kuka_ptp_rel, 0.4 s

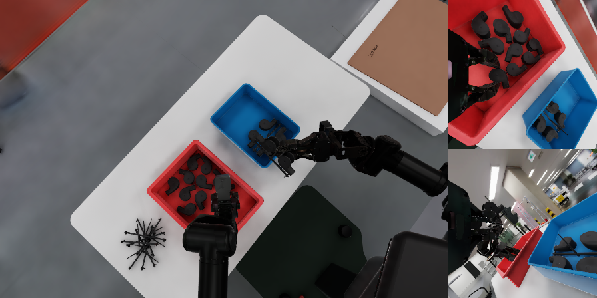R joints 21 -28 -4 -117 -166 23 -30, 422 -131 226, 69 72 -8, -54 43 -72, 4. L joints -50 33 -58 -97 73 71 22, 466 64 29, 30 -28 -91, -69 -73 0, 39. Camera 401 112 1098, 16 -16 -97, -75 -66 -2

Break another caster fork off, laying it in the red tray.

R: GRIP(0.0)
L: PTP_REL {A1 0.09, A2 -0.06, A3 0.28, A4 -0.09, A5 0.61, A6 0.15, A7 0.84}
L: GRIP(51.9)
